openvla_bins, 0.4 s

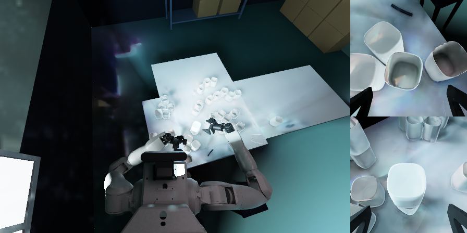R 264 79 1209, -74 -7 67, 43 -81 40, 89. L 69 254 1196, 66 45 61, -20 88 -44, 88. Camera 1348, 1 -43 -90

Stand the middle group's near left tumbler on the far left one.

128 128 128 128 128 128 255 138 137 158 128 128 128 254
